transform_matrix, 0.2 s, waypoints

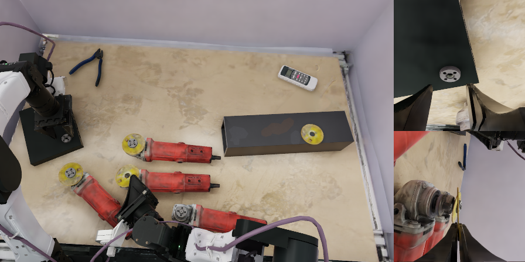R 215 136 104, 66 71 -27, 17 20 96, 1. L 368 371 61, 0 0 -100, 18 -98 0, 46. Camera 42 -24 822, 41 -1 -91, 3 -100 2
right matrix: -0.734 0.174 0.657 0.215 0.679 0.201 0.706 0.136 -0.009 0.964 -0.266 0.104; gripper: 0.001
left matrix: 0.983 0.185 0.001 0.368 0.185 -0.983 -0.002 0.371 0.001 0.003 -1.000 0.061; gripper: 0.046

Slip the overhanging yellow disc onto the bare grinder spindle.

right matrix: -0.735 0.177 0.655 0.215 0.678 0.201 0.707 0.141 -0.006 0.963 -0.268 0.104; gripper: 0.000
